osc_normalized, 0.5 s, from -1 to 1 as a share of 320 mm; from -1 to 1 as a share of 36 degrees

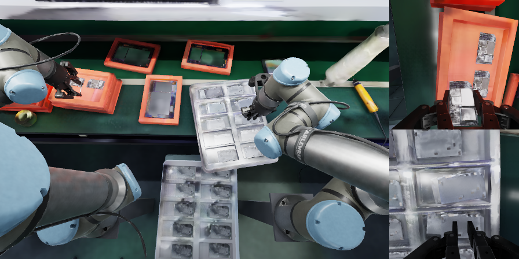R 375 -224 53, 5 4 -100, 14 -99 -4, 20. L 452 464 129, 18 -3 -98, 98 -3 18, 43. Camera 64 5 751, 34 1 -94, 1 -100 0

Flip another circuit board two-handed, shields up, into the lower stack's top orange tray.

[-0.002, 0.015, 0.001, 0.000, 0.000, 0.000, 0.55, 0.030, 0.077, -0.039, 0.469, -0.011, 0.023, 0.27]
